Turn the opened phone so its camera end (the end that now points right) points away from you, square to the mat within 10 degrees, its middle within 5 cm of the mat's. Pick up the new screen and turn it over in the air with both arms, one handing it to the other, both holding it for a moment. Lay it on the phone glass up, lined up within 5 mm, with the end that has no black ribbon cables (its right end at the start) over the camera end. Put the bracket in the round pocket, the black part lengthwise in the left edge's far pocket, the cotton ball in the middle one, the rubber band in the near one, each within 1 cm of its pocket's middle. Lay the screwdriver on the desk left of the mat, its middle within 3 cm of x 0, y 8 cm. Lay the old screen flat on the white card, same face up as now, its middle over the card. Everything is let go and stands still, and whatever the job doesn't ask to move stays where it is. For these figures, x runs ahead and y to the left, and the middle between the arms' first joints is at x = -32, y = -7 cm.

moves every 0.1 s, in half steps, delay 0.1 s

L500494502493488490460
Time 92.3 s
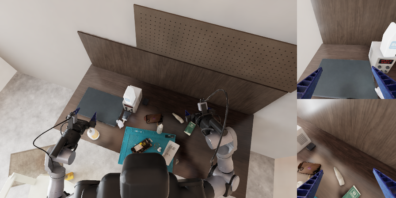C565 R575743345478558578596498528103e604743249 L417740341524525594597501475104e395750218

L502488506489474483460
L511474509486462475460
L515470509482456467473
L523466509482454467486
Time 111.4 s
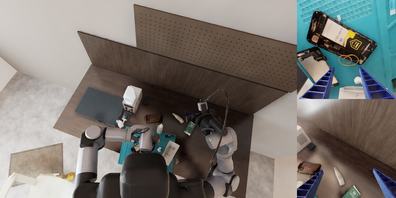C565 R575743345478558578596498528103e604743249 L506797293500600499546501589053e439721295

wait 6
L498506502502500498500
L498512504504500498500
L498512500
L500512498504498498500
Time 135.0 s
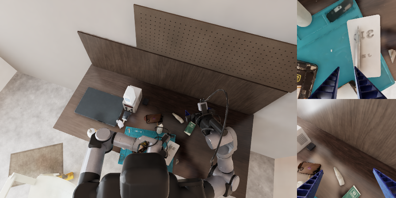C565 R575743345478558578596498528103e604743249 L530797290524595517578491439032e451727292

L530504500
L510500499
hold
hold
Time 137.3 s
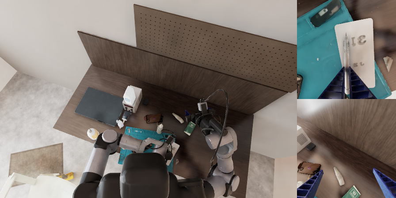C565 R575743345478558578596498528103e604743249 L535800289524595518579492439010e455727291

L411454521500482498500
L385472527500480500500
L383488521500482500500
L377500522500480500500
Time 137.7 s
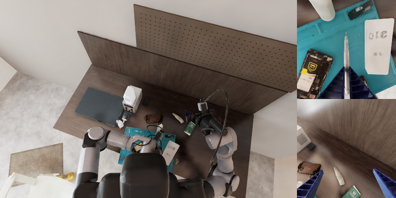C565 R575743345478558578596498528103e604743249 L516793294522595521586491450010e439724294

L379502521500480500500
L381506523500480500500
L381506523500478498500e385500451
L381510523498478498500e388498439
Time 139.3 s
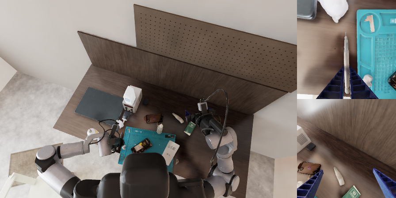C565 R575743345478558578596498528103e604743249 L456803307513595528598492482017e389719269

hold
hold
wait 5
R498508492492510504460 L506484498500512500500
R495516484484522507460 L510468493498522502500
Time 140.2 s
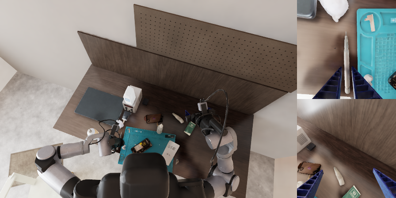C565 R575743344479559578597500526097e604742249 L457803306514595527598492480022e389719269

R486522475473534510460 L531450486500540506540
R482528467467542512460e525444543 L551444475500554508540
R478530465467544512460e525438545 L572460460500560506540
R482538461463544512470 L579478453500562508522
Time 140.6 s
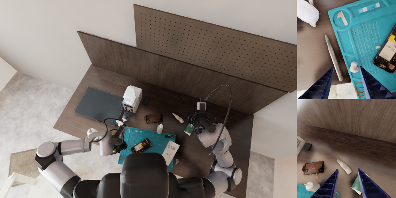C565 R573749339494573568599512496033e606736256 L464794302517596521587495451061e392716274

R467548452463544512486 L583494445498564508510
R458560440465544512500e518434529 L583500449500564508500e575532550
R454570435463542512500 L579506447498564508500e585534545
R450570437463544514500 L581508449498564508500
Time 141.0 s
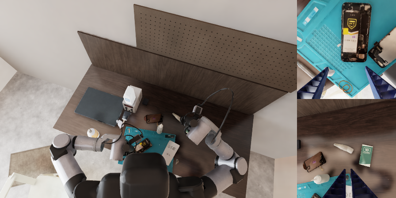C565 R565760327504589546590517459012e607726265 L482793290519597512555499417077e406720284

R442572441465544512500e482484537 L579510451499562510500
R438576444469540510500e474502536 L579512451501562510500
R433580448471534510500 L575514453501560510500
R425584450471532512500 L571514454499558510500
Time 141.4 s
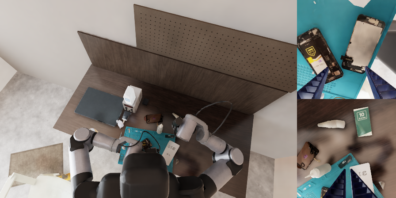C565 R553775315506598521570511430012e603724272 L499796279517599502511500401077e427723292

R429580456475530510500 L554510467500544506500
R437576458477528509500e473524512 L537508480500528504500
R456560469482520507500e491500509 L518504493500514504500
R475544483490512503500 L506500500
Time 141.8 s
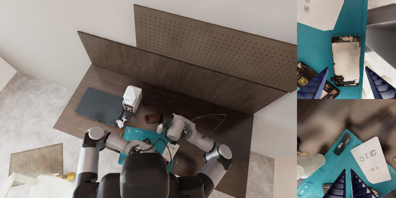C565 R539791306500600503553502415012e595733275 L509798272512599497483500402077e442724294

R483536491496506500500
R485536491e500492504
R494534494e506484506
R502532500
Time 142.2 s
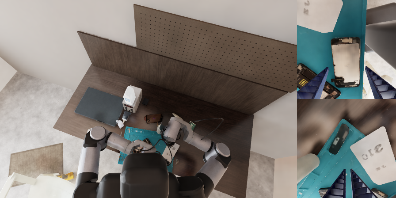C565 R535799304499600500549500413012e595733275 L509798272512599498482500402077e443724294

R502520500
R500508498
hold
hold
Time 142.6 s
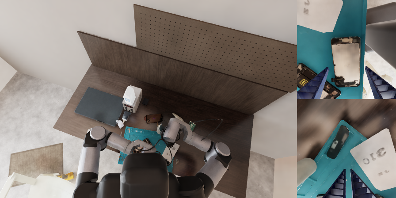C565 R535802304500600500549500413012e595733275 L509798272512599498482500402077e443724294

hold
hold
hold
R500504498
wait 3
R500512500
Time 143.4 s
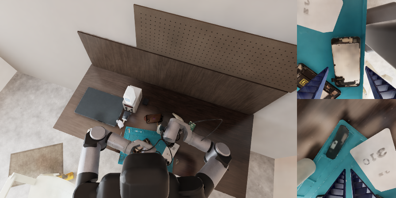C565 R535802304500600500549500413012e595733275 L509798272512599498482500402077e443724294

R500516500
R502512498
R500508500
R500506500
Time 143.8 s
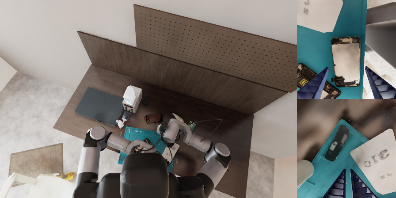C565 R535804304500600500550500413012e595734275 L509798272512599498482500402077e443724294

R500504500
R500502500
R500500500
R500500500
R500498500
R500500500
hold
R500502500 L502506500
R500504500 L504512502500498500500
L504512502
L504512500
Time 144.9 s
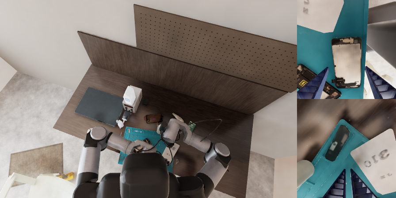C565 R535804304500600500550500413012e595734275 L509799273511599498482500402077e443724294

R500502500 L504514500500498498500
R500500500 L504514500
L502514498
L502514498
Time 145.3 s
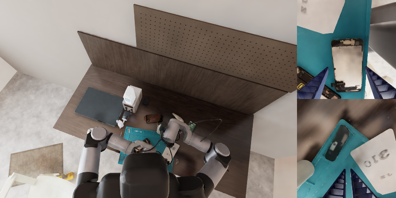C565 R535804304500600500550500413012e595734275 L510801273512599498483500401077e443725294

L502508498
R500502500 L502504500
L502504500
L502506500
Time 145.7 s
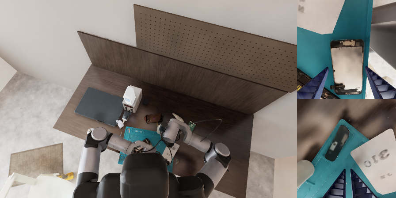C565 R535804304500600500550500413012e595734275 L510803273512599498483500401077e443726293

R500504500 L502506498
L502504498
R500502500 L500500500
hold
R500500500
R500498500
L500500502500500500494
R500500500 L500500506500500500494
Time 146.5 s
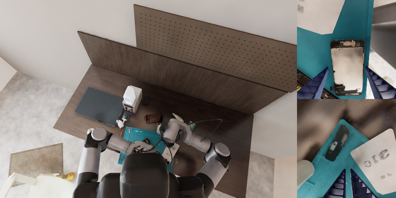C565 R535804304500600500550500413012e595734275 L510803273512599498483500401076e443726293

R500502500 L502500506500500500493
R500506500 L500500506
R500506500 L502502502
R500504500 L502504500
